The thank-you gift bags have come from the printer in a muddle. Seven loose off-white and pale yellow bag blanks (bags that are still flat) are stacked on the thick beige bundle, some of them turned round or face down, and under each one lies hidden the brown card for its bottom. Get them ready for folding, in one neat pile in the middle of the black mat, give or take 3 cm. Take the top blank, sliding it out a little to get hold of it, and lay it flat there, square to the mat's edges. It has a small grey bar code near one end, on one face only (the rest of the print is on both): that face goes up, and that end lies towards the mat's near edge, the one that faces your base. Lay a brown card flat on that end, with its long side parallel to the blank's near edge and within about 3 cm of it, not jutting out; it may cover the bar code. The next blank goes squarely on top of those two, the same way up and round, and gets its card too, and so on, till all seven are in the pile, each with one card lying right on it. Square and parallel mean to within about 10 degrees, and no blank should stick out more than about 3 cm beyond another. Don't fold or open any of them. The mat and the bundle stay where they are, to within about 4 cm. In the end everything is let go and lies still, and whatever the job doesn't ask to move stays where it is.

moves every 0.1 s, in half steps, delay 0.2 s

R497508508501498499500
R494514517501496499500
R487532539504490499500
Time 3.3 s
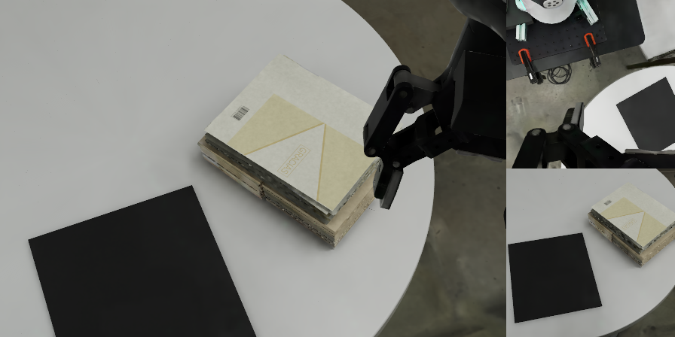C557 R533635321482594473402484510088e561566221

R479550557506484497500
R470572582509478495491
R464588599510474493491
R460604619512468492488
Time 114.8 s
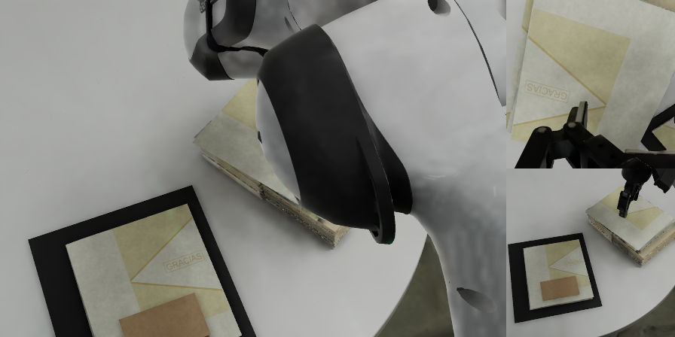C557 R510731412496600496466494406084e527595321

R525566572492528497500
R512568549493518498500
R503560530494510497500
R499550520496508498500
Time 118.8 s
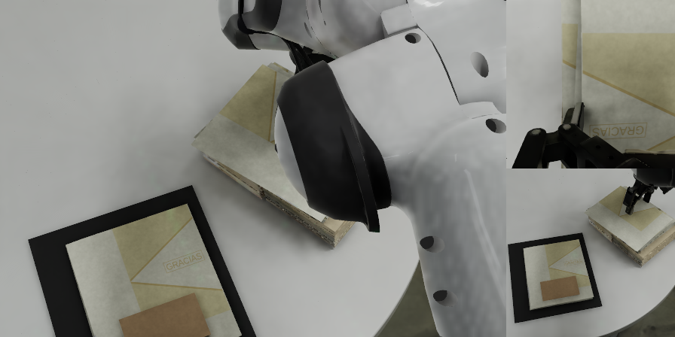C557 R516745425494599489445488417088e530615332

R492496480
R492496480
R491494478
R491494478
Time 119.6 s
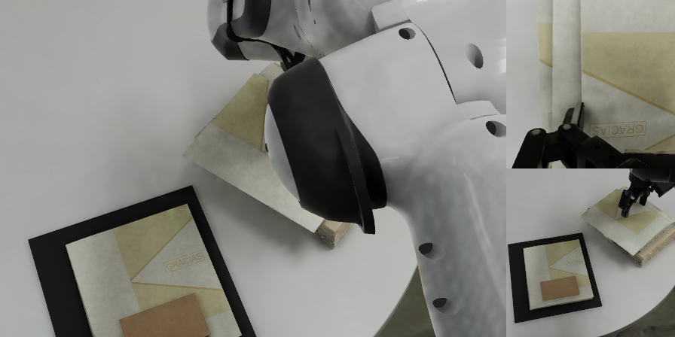C557 R513745421494599489445488417088e528612330

R494486484
R491472478
R486460473
R483420467507512499500
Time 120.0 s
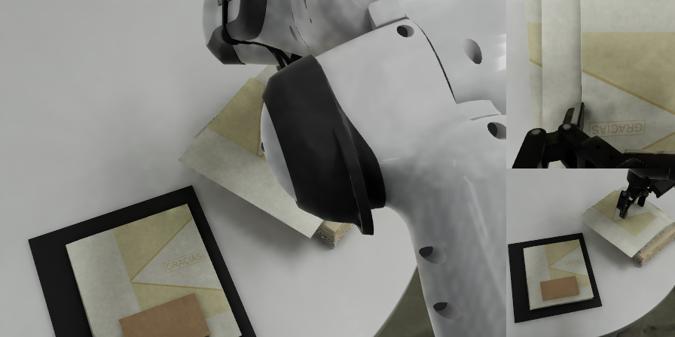C557 R512744419494599489445488417088e528610329

R483382461506520497500
R487328460507542496486
R493286454507560496486
R498310448506562495479
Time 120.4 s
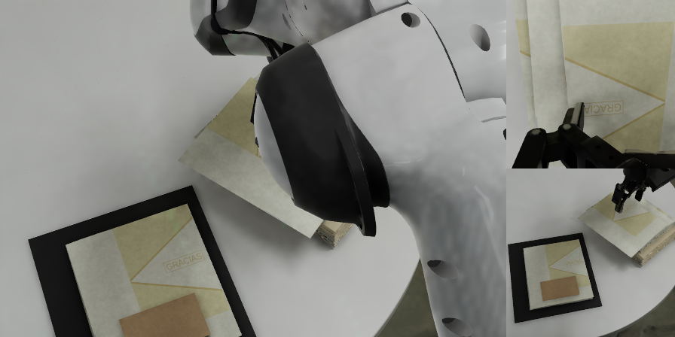C557 R508733417494599491440489421086e527602324

R499350443505558493489
R505432446515546469481
R509498454525536447491
R504546463536526424483e388522443
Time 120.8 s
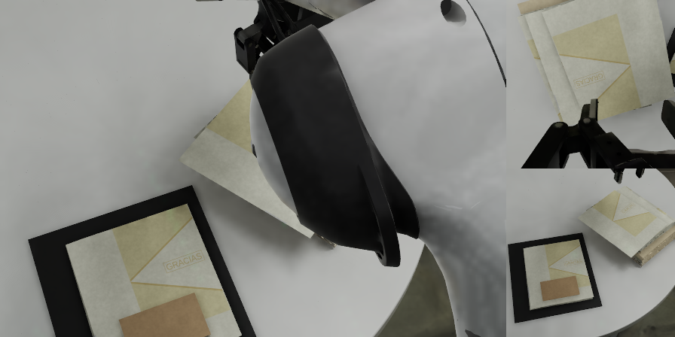C557 R506705414496600497419495441063e525585312

R495570474543520408492e349566446
R487582480546506414490
R482584487543494422500
R470594473545468434493
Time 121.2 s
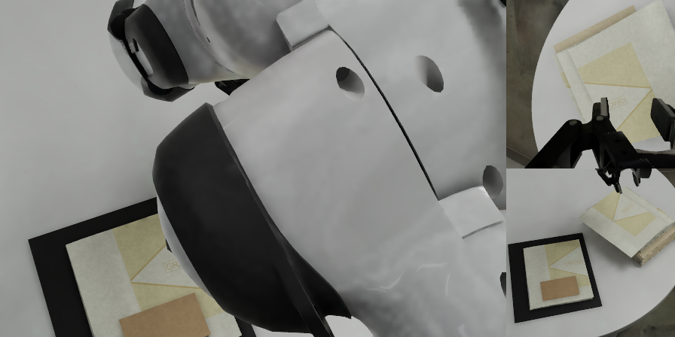C557 R507709406534594509417534455045e512585302

R461596460549448441500
R447598443551432452494
R439594428551424461500
R447570440545432472500
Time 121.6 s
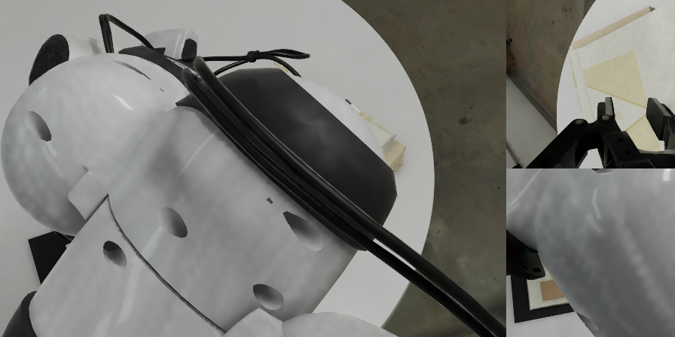C557 R501724398560573534442568455037e491600290

R456544459538444482500
R473512492526464490500
R485490516517478495500
R493480528508488500500
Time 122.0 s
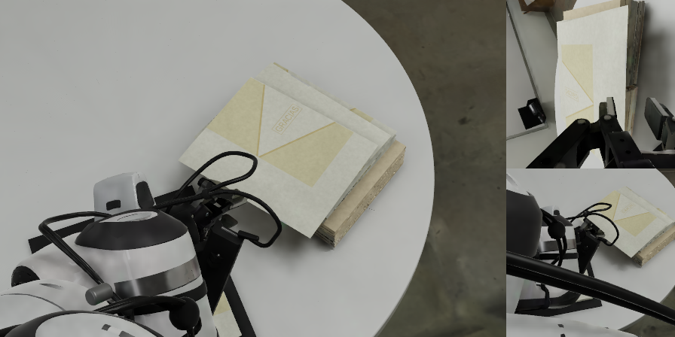C557 R493739385553555565468584456034e475619267

R496478528504494502500
R493480522503496503500
R492484515
R493490510
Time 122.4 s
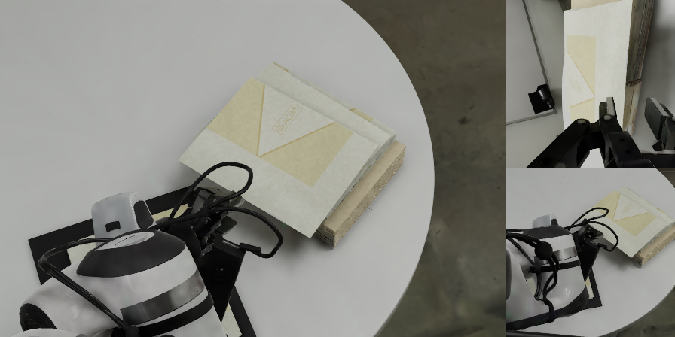C557 R492738386551550570472587458034e474626260

R496496504
hold
hold
hold
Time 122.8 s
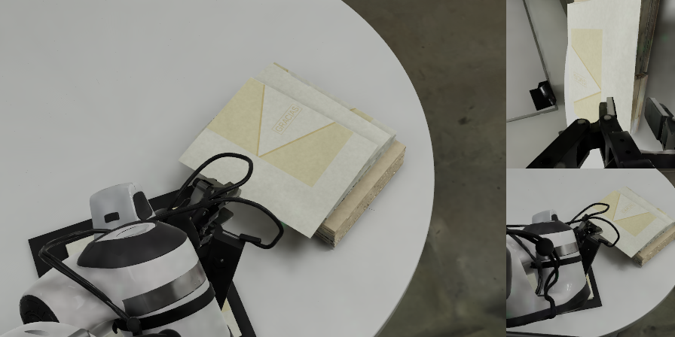C557 R491737388549550571472586459034e474625261

hold
R507506505
R514514512499496499500
R520520522
R526526534
R525526539
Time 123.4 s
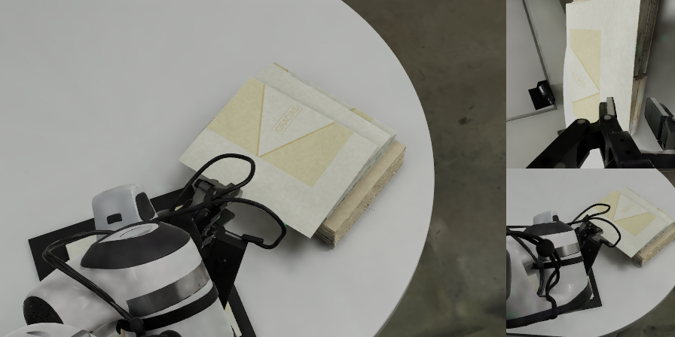C557 R492738388548550572472586458034e473627261

R521526543
R511524541
R507522540
R501518534
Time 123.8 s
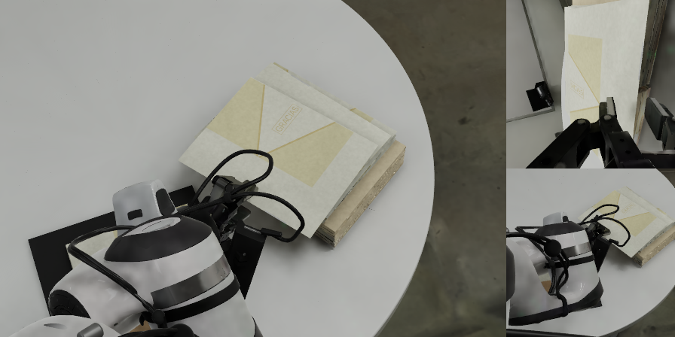C557 R497741392548551571473586457034e473631264

R499516528
R495512521
R494508517
R491506514
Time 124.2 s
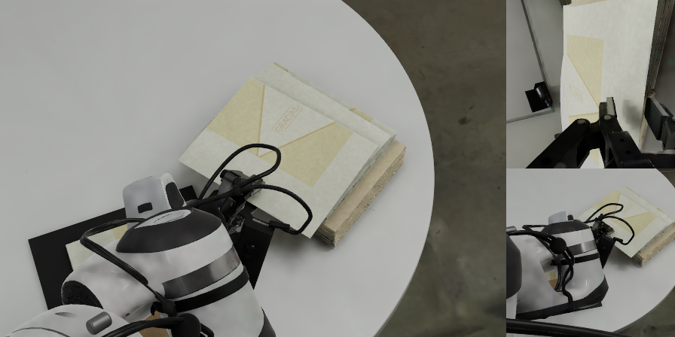C557 R499743395548551571473586457034e473633266

R492504512
R491502511504500502465
R490498510504500502465
R493484510509502498469
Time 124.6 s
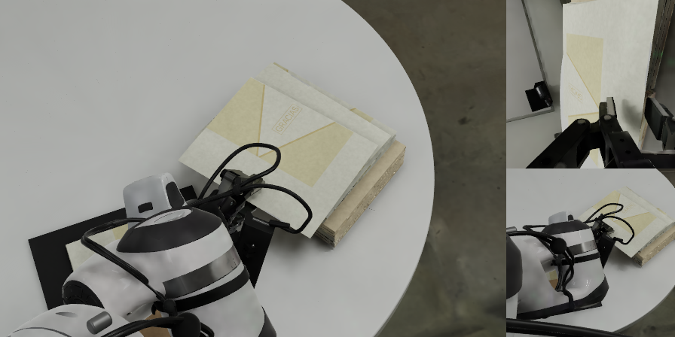C557 R499743395548550572474586457033e473634267

R495470507512502495479
R498448510517502492486
R502434509520502489488
R505420506519502491490
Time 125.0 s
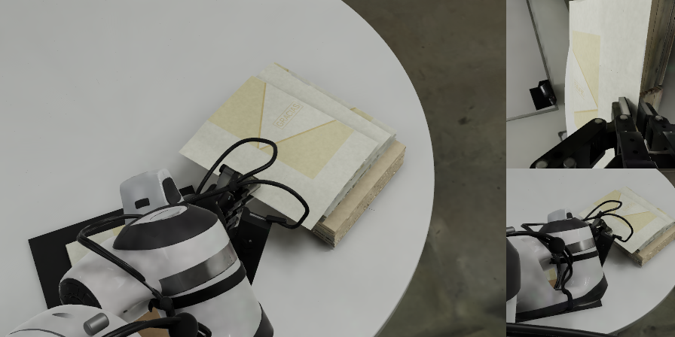C557 R498740397549548573475588459011e473634266

R508412503514502492493
R517410506512522492500
R526406511512544492500
R518434505506540495500
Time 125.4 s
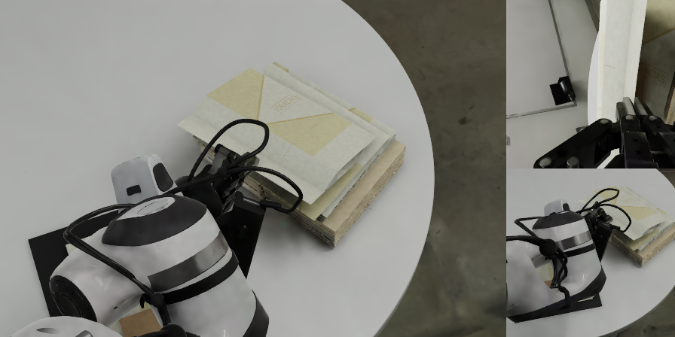C557 R498729400551539577479592467004e473633262

R504466499499528501496
R502494493494518505496
R505510487493512504496
R505514485493510504496
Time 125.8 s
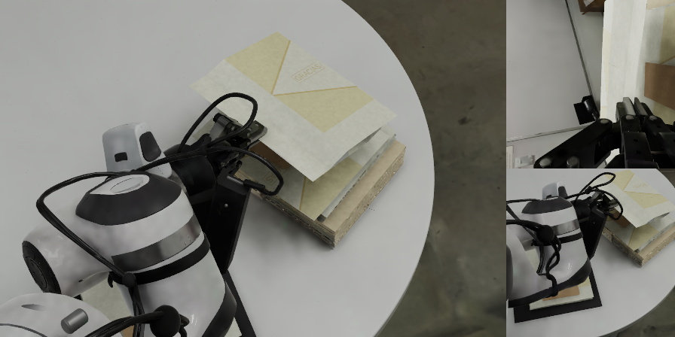C557 R501718403562531572479595477004e473628263

R502512485494510503496
R499508487494508503496
R496502493496506501496
hold
